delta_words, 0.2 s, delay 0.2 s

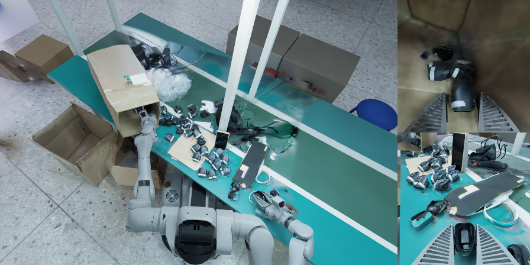R 360 1285 376, -36 60 71, 90 1 44, 39. L -330 1298 936, -21 55 81, 91 -19 37, 60. Camera 1347, 1 85 52, 100 -2 0

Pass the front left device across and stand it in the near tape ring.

R right 2 down 11 away 2 tipaway 0 close 2 L left 4 down 7 away 12 tipaway 0 open 1
